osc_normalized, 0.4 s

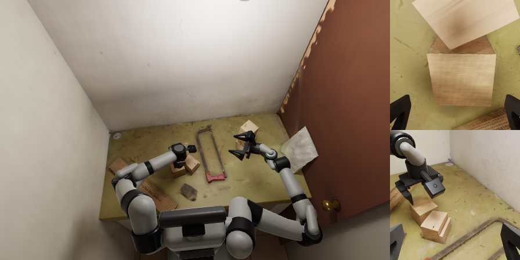R 407 -230 314, 44 87 -21, 89 -46 -2, 89. L 438 67 127, 0 5 -100, -98 -22 -1, 88. Camera -138 -10 1304, 55 -3 -84, -10 -99 -3

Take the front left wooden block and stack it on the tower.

[0.000, 0.000, 0.000, 0.000, 0.000, 0.000, -1.00, -0.029, -0.017, -0.214, -0.001, 0.008, 0.000, -0.99]
